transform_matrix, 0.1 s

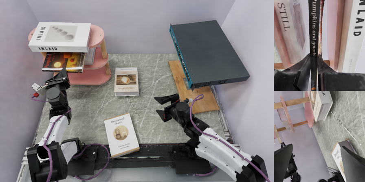R 224 -129 163, 81 40 -43, -39 -18 -90, 88. L 357 364 289, 94 32 8, -7 -5 100, 12. Camera -179 8 966, 52 -2 -85, -2 -100 2
right matrix: 0.442 -0.394 0.806 0.224 -0.897 -0.183 0.402 -0.129 -0.011 -0.901 -0.435 0.163; gripper: 0.088
left matrix: -0.328 -0.067 0.942 0.357 0.944 -0.051 0.325 0.364 0.026 0.996 0.080 0.289; gripper: 0.012

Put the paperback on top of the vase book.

right matrix: 0.442 -0.395 0.806 0.224 -0.897 -0.184 0.402 -0.129 -0.011 -0.900 -0.435 0.163
left matrix: -0.326 -0.059 0.944 0.359 0.945 -0.045 0.323 0.364 0.024 0.997 0.071 0.287; gripper: 0.000
